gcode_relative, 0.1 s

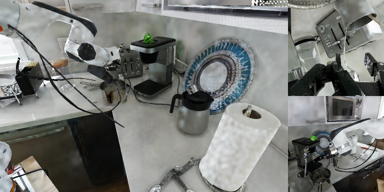R 704 189 230, 76 47 -45, -31 87 39, 45. Camera 127 -544 548, 64 56 -52, 64 -77 -3

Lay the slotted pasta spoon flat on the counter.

G91 G1 X0.0 Y0.0 Z0.0 A0.0 B0.0 C0.0 S44.9
